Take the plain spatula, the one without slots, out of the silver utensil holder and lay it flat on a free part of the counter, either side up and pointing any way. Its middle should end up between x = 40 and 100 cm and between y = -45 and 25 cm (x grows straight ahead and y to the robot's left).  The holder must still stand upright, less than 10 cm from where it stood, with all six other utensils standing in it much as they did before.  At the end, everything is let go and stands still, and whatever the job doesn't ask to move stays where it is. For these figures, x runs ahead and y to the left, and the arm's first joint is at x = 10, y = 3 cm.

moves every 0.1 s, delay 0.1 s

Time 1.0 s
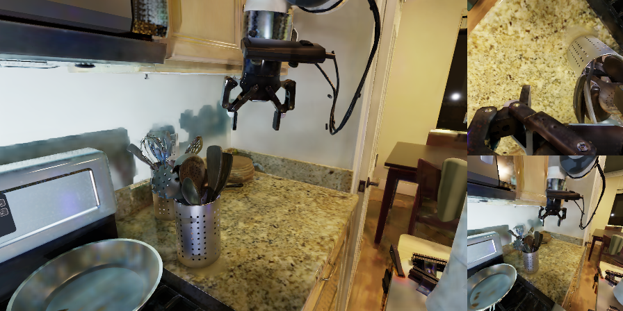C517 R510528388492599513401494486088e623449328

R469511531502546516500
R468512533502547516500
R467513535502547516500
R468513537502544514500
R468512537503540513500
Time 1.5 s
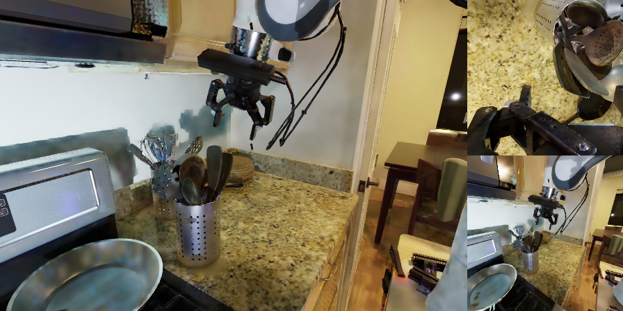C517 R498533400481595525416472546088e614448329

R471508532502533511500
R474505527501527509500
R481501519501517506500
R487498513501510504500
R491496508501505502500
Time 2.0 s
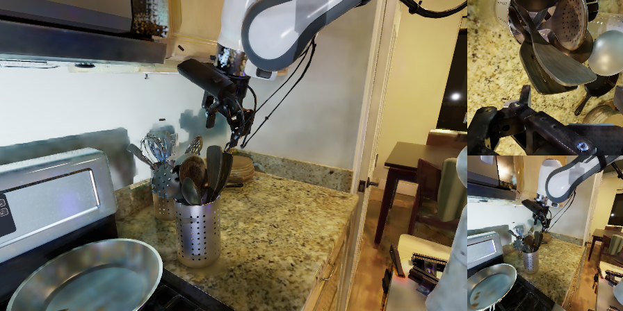C517 R491536408481593532437463568088e606447333

R494496506501503501500
R495496505
R496497505
R496498504
R497499503
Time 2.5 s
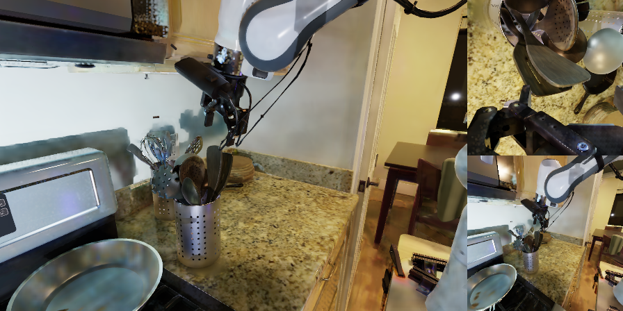C517 R490535409480592533439462569088e605447334

R498500502
hold
hold
hold
hold
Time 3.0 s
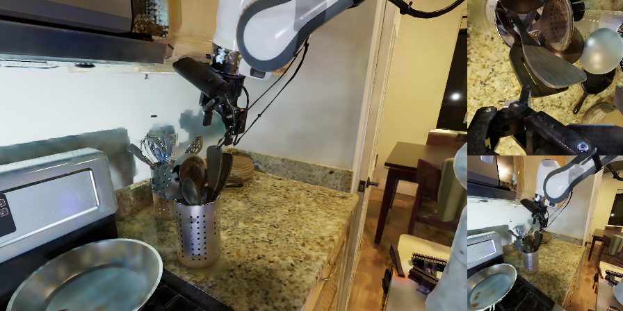C517 R489535409480592533439462570088e604447335

R502499499
R502499499
R502499499
R502499499
R502499499
R501509502500502500500
R500518506500503500500
R498528509500504500500
R496536512499504500500
R493539513
R491539513
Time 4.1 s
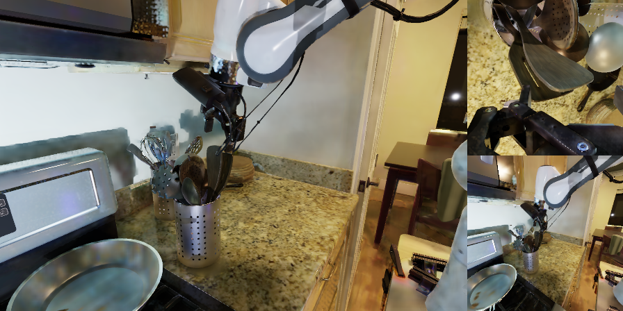C517 R489541412483592534441463572088e602447338

R491533510
R492527508
R493519504
R494513502
R495508501500499502460
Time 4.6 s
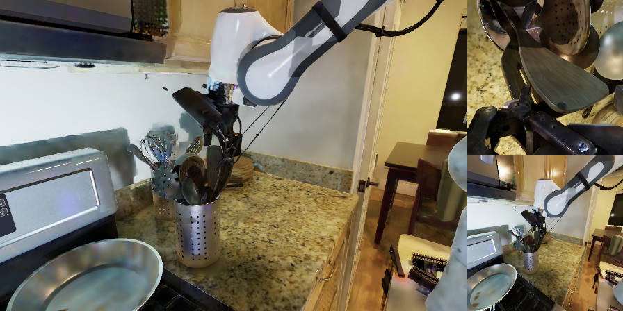C517 R488551416484593534442464573088e598447347

R495506500500499502460
R496504500500499502460
R496504500500499502460
R496505499500499502460
R496505499500499502460
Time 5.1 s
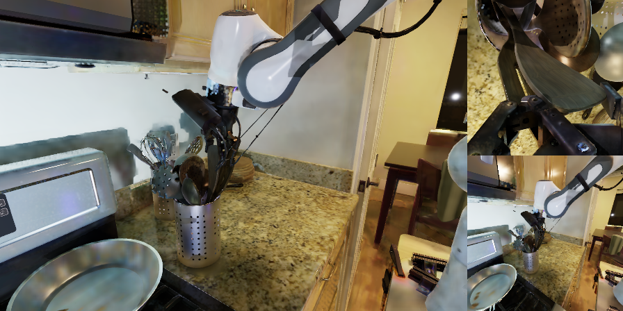C517 R487551416483593534442463573062e597447348

R497505499500500501460
R498505499500500501460
R499505498
R500505498
R501505497
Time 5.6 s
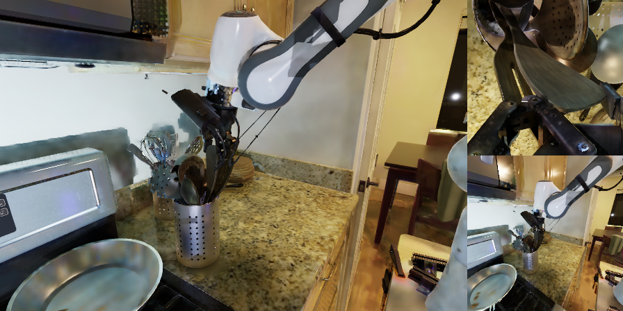C517 R486552416482592534442462572061e597447348

R502504497
R502504497
R502504497
R502504497
R502504497499500499527
R502504497499500499527
R502504497499500499527
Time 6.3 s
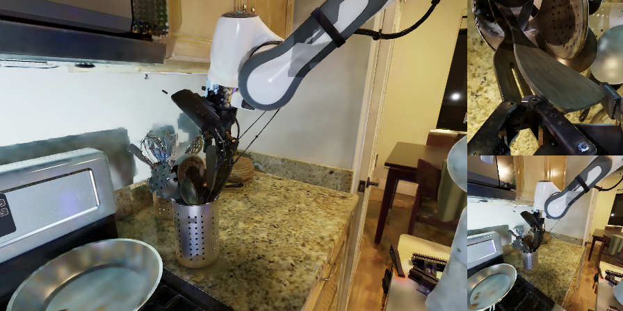C517 R486552416482592534442462572064e597447349

R501501499500500500520
R501495503501500500511
R501493505
R501492505
R501492505
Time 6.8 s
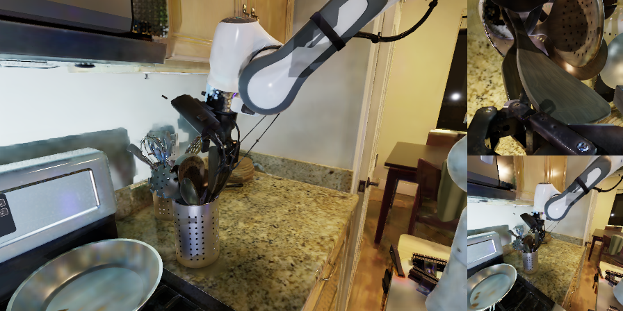C517 R486555414482593533442463573088e597448349

R501492505
R501494503
R501496501
R501498500
hold
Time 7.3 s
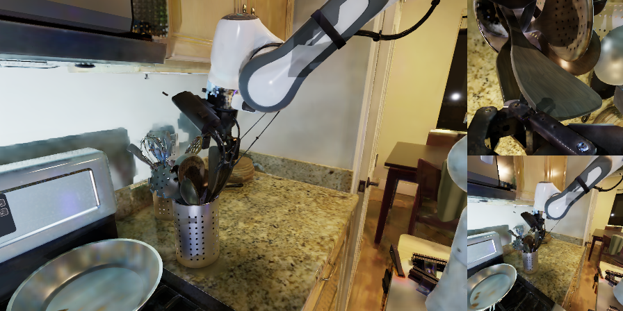C517 R486553416482592534443462573088e597448349

hold
hold
R501501499
R501501499
R501501499
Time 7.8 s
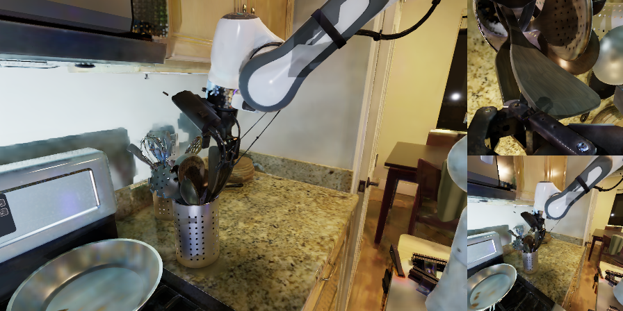C517 R486552416482592534442462572088e597447348

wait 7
R502496496499500500500
R503491493498500499500
R505483489
R507476485497501499500
R506473485
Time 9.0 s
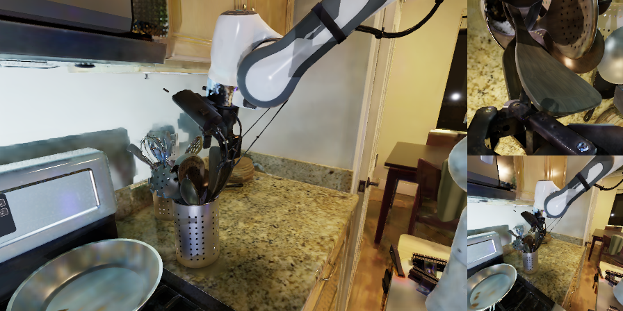C517 R488550414484594532441465573088e598447346

R506474485498500499500
R504481490
R501489494
R499495498
R498499499
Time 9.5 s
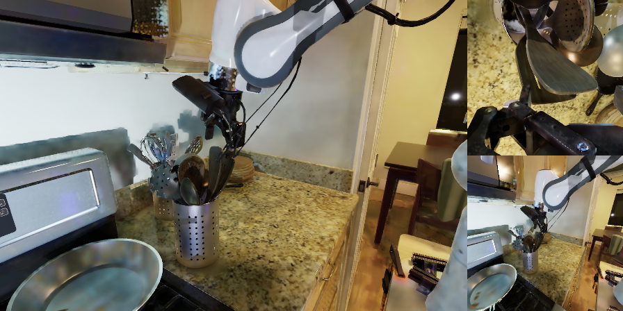C517 R490544410486594531441467573088e601447340

R498499499
R497499499
R498499499
R498499500
R498499500
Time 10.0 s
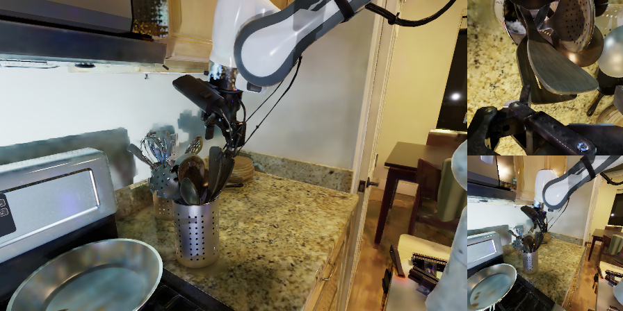C517 R490544410485594530441467574088e601447340

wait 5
R498504500499503500500
R497507500498506499500
R496511500497510498500
R495514500496512497500
R495513502496510497500
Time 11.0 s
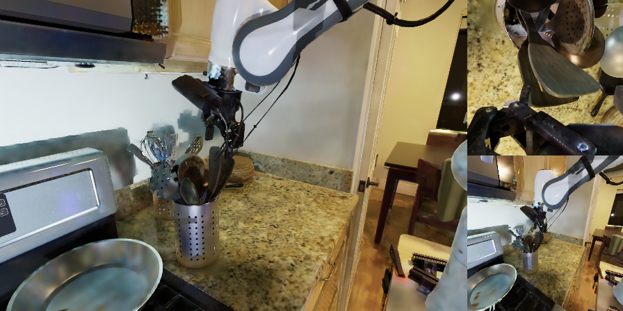C517 R490545409487595529444469577088e601447341

R495513505497508497500
R496512507498507497500
R497513507499506497500
R497510506500505498500
R497509505500504498500
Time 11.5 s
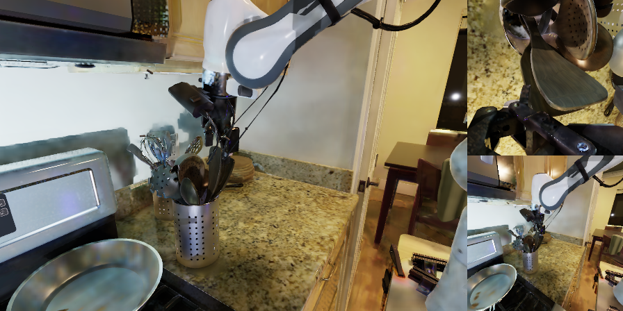C517 R489549409491596526449473582088e598447346

R498507505501503498500
R498506504501503498460
R499505504501503499460
R499504504501502499460
R499503504501502499460
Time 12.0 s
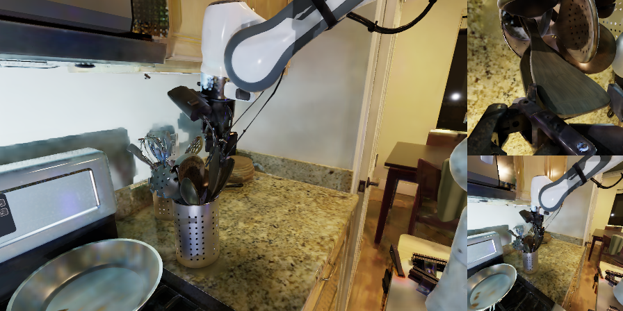C517 R488550410491596525450474583075e597448348

R499503504501502499460
R499503504501502499460
R499503504
R500503503
R500503502
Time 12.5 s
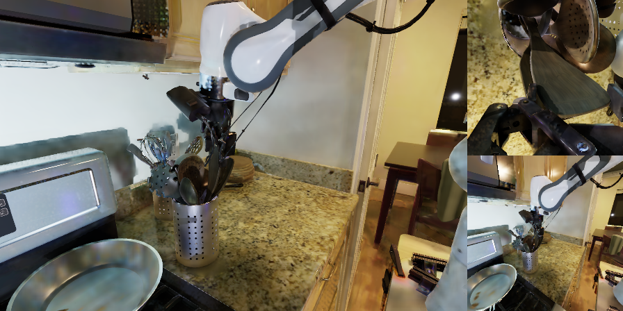C517 R488550410492596526451474583075e597448349

R501503501
R501503500
R501503499
R501503499
R501503499
R501502499
R501502499
R501502499
R501502499
R505496498502499501490
R509490497503498502490
R517478496506496504490
R524466494508494506490
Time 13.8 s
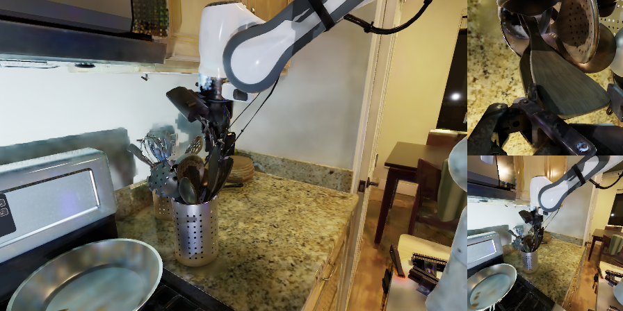C517 R488550411492596526451473583075e597448348

R531452491511492508490
R535441488514491510490
R537436486515491511490
R538435484515492511490
R538435484514495511490
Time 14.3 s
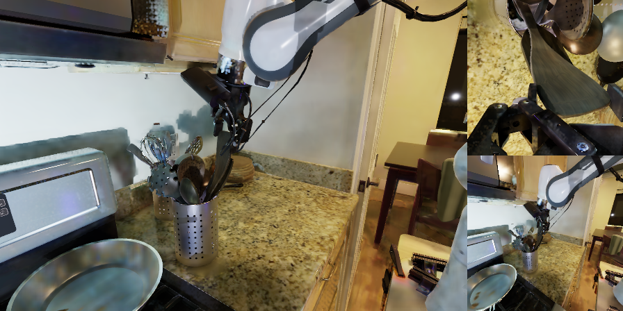C517 R495538409484593534447463576075e607448332

R536437485513498511490
R535437487511500510490
R535436489510501510490
R537429493507500508490
R538424495505499507490
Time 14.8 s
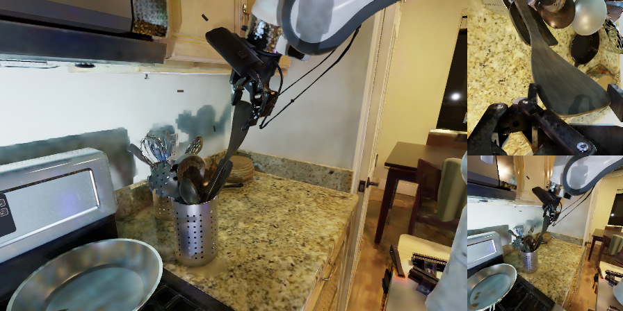C517 R507517407476584548453447570075e622455312

R539421496502497505490
R538418496501496504490
R533422494499496504490
R528427493499495504490
R521438492498495503490
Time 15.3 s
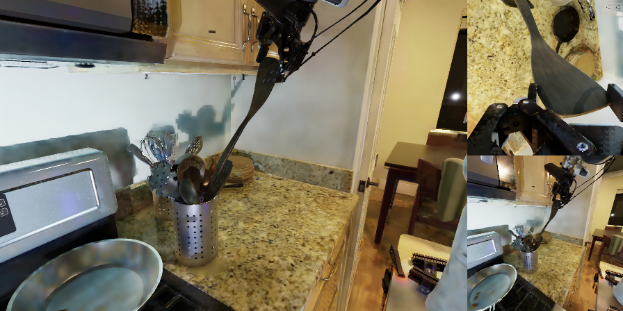C517 R522492410476582552456443569075e631460305

R517447492498495503490
R510463492498495503490
R505475492499495502490
R502483491499495502490
R500487491499495502490
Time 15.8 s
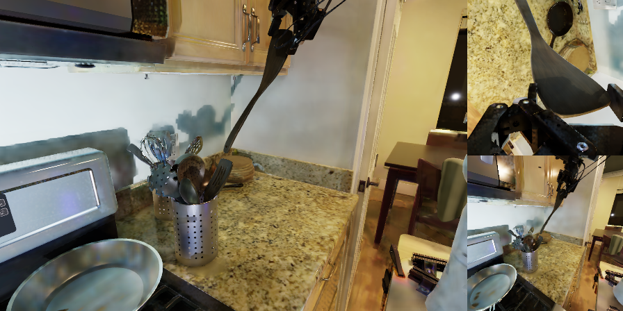C517 R526482411475582551456444570075e633460305

R500487491499495502490
R500487491500495502490
R500488492499495503490
R500492493499496502490
R500496494499498502490
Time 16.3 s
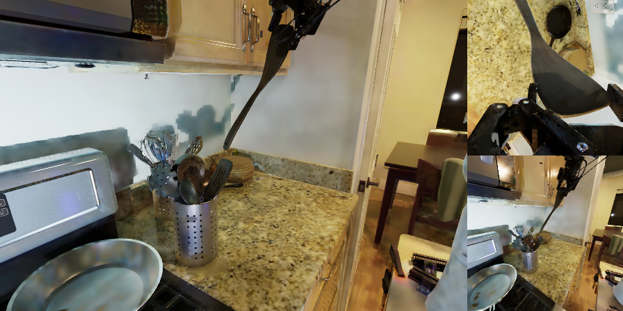C517 R526479409473582550454443568075e633461304

R500500496
R499502498
R500503500
R500503501
R500503501
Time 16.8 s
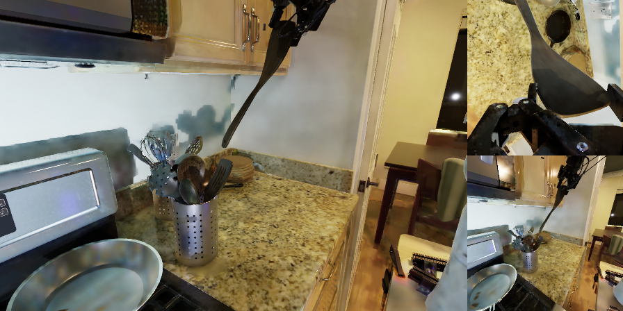C517 R526478408471582549454443568075e634461304

R500503501
R500502501
hold
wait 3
R503501512500500501490
R507504523499500503490
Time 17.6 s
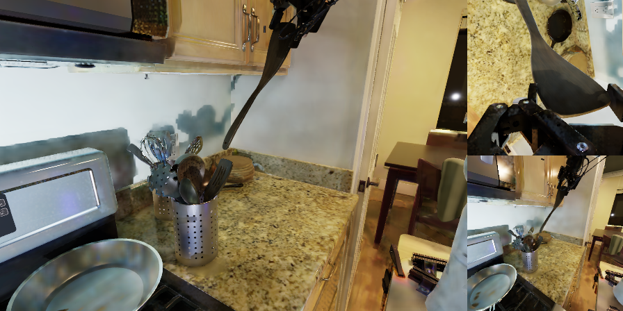C517 R526479408472583549454444569075e634461305

R513507543497500505490
R516510558496499506490
R519514572495499507490
R520517580494499507490
R520524583493499508490
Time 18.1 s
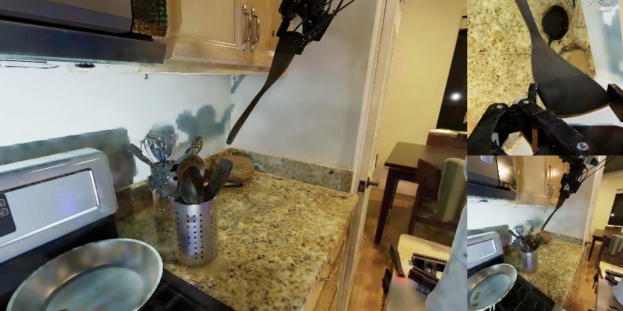C517 R534482427466583544459444572075e633457312

R519530583492499509490
R517540578491499511490
R514548572490499512490
R508559561489499514490
R504568551489499514490
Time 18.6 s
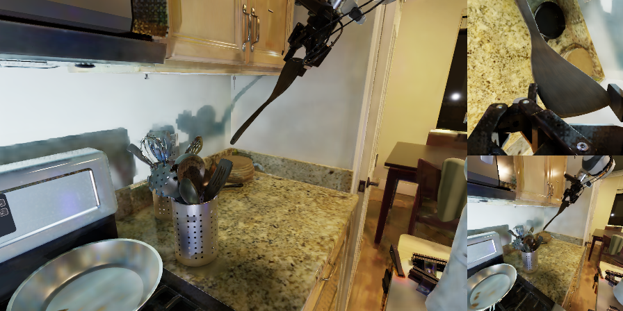C517 R542496453455582534467449579075e630450326

R500577538489499515490
R497581529489499514490
R496584521489500514490
R495584517490500514490
R495585515490500514490
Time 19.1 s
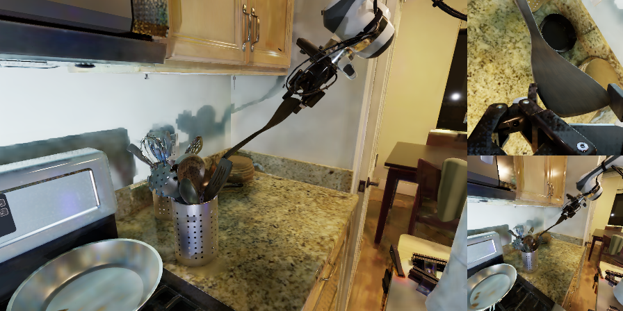C517 R543528465436575518477459588075e623447347

R496586515490500513490
R497587515490500513490
R496588515489499513490
R495588518489498513490
R495589521489498513490
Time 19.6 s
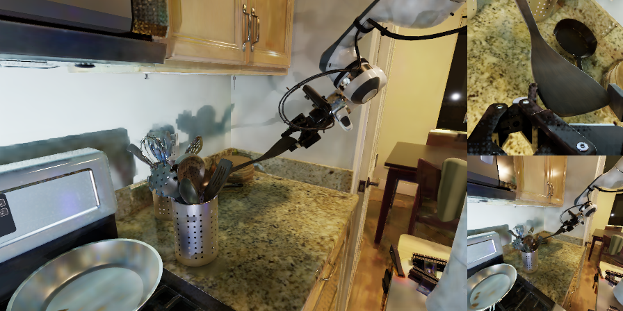C517 R542557466424564510486469594075e610448365

R496589523489498512490
R497591523489498512490
R497582520490498511490
R496573517491498510490
R495558513494498507490
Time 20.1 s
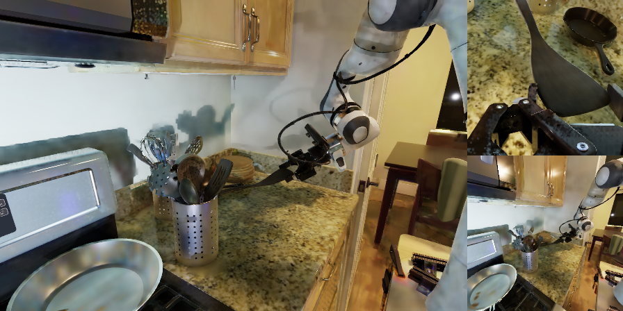C517 R542589471414551502491481598075e589463391

R495545510496498505490
R494536507497498503490
R494531505498498503490
R495527504499498503490
R496525503499498502490
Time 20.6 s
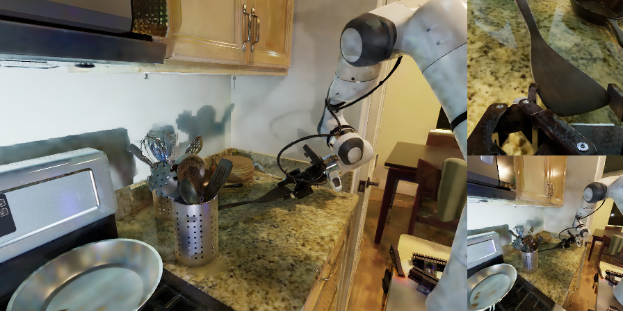C517 R542604473413548499490484598075e584475403

R497518502
R497511502
R497504501
R497501501500499503490
R497500501500500503490
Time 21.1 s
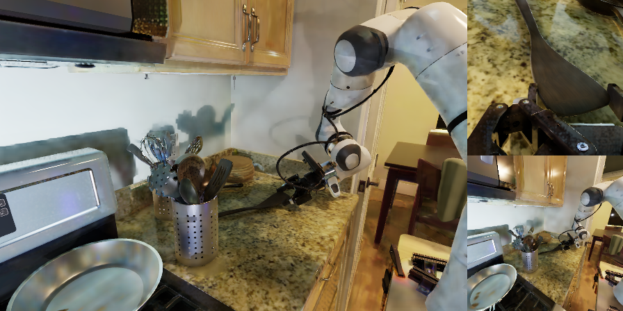C517 R542608473413549499490484598075e582479405

R498500500499500503490
hold
hold
hold
hold
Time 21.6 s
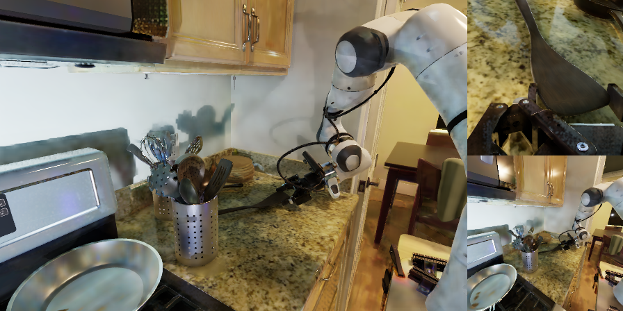C517 R541608473411546499490485598075e583480406

hold
R499500499500499500514
R500500499500499499513
R505496499500499499513
R509493499500499499507
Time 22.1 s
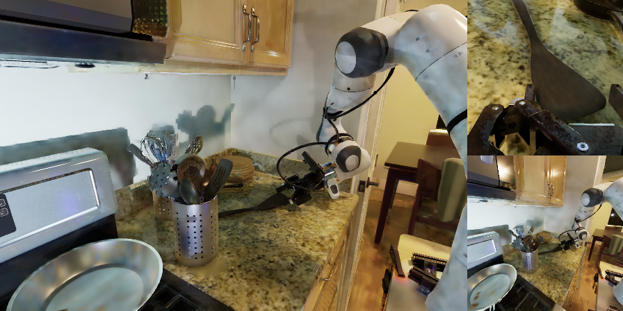C517 R541608474411546498490484598088e584480407

R517484498
R525474497
R526456497
R525440496
R520432493
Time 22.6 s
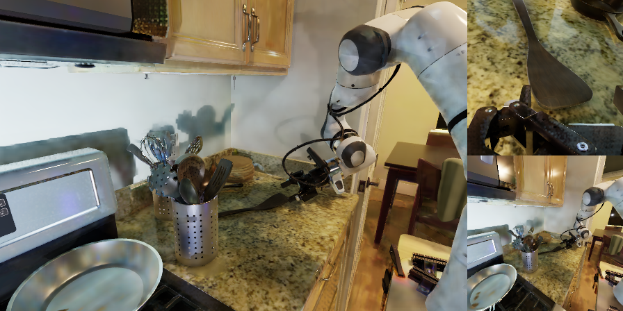C517 R546603475412547498488483598088e586477406

R515430490
R511440487497502500500
R508452486497502500500
R505471485497502499500
R503485486497501498500
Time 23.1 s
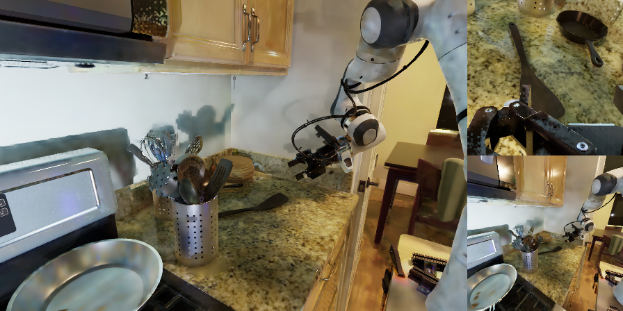C517 R551581477411545498489482598088e593466397

R502495487497501498500
R502499489497501497500
R502499490497501497500
R502499491497501497500
R502498493498501498500
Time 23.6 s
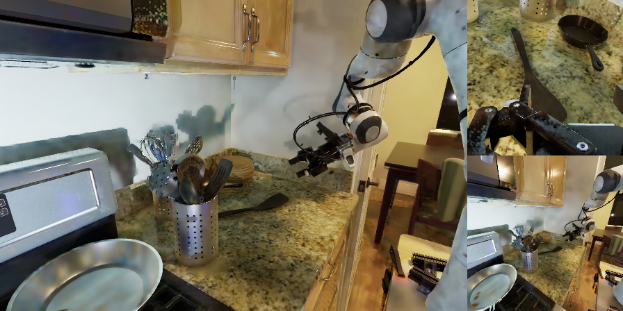C517 R552581475411545498489483598088e594464395

R501497495
R501497498
hold
hold
hold
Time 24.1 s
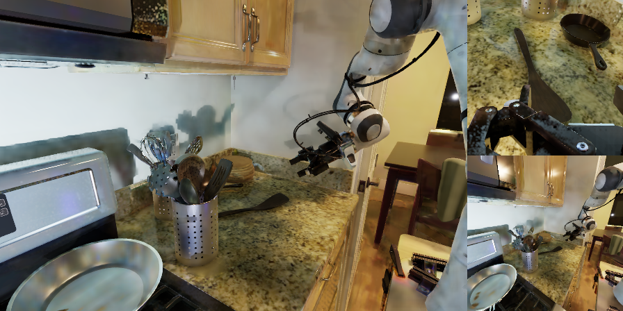C517 R552580473412547498490485598088e595462393

R500502501
R500502501
R500502501
R500502501
R500502501
R500502501
R500502501
R500502501
R500502501
R500502501
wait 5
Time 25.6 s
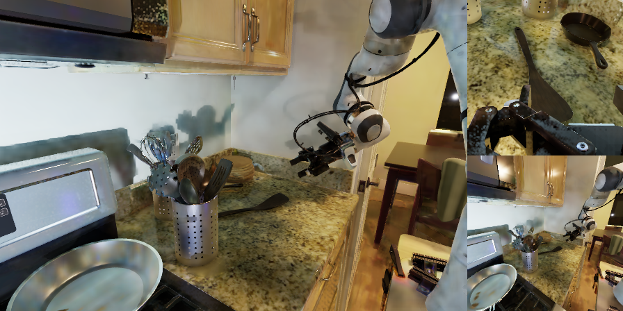C517 R552580473412547498490485598088e595463393

hold
hold
hold
hold
hold
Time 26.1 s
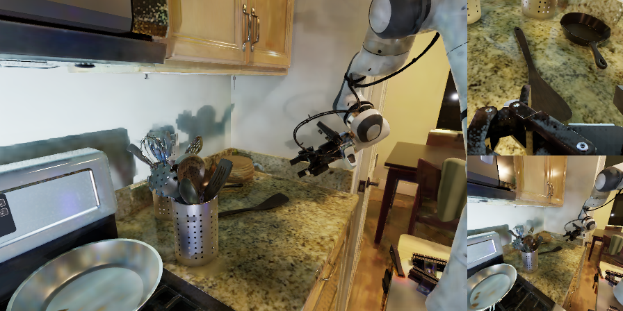C517 R552580473412547498490485598088e595463393

done
